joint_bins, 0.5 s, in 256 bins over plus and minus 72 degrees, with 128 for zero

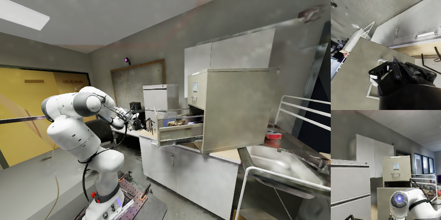R joints 18 -24 10 -150 -56 127 88, 458 80 224, 53 -52 -67, 51 83 -24, 0. Camera -172 -558 637, 81 54 -23, 54 -84 -4

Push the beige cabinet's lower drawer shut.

119 130 126 136 127 129 140 0
